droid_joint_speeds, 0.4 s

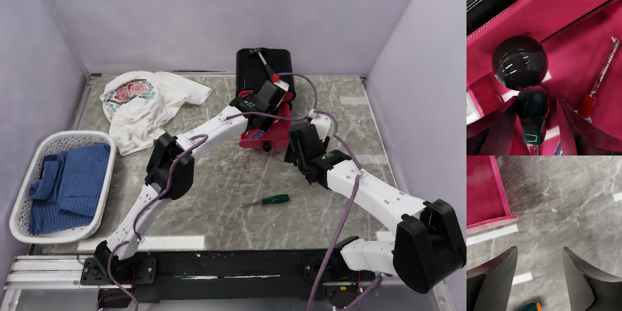R joints 26 75 45 -18 32 30, 316 -225 111, 73 -21 -65, -27 -96 0, 55. L joints -47 144 134 -37 -22 -4, 468 -97 98, 70 -20 -68, -46 -86 -23, 46. Camera -124 9 860, 50 -3 -86, -2 -100 2

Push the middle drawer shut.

[0.00, 0.00, 0.00, 0.00, 0.00, 0.00, 0.32, 0.05, -0.18, 0.09, -0.15, 0.08, 0.04, 0.35]
